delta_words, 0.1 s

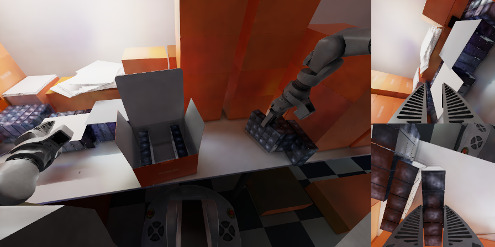R 415 530 544, -8 98 18, -91 0 -42, 48. L -479 398 385, -41 34 85, 45 88 -14, 36. Base. Head 0 44. Camera 682, 0 70 71, 100 1 0

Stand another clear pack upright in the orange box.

R left 6 up 28 near 2 close 10 L right 0 tipaway 0 open 1 B500500500
